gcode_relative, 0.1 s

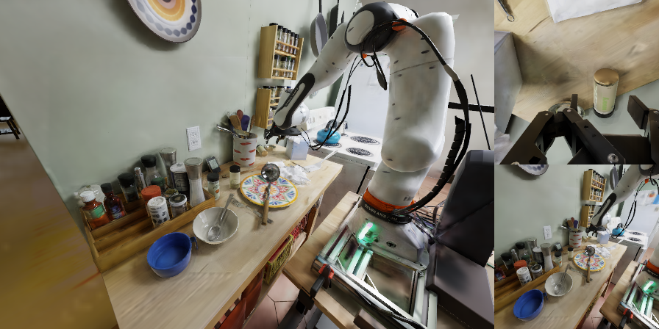R 615 -181 116, 38 -19 -90, 52 85 4, 64. Camera 7 633 457, 63 -63 -45, -69 -73 5

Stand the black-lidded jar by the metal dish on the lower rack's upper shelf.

G91 G1 X2.7 Y3.7 Z-7.2 A0.0 B0.2 C2.4 S63.7
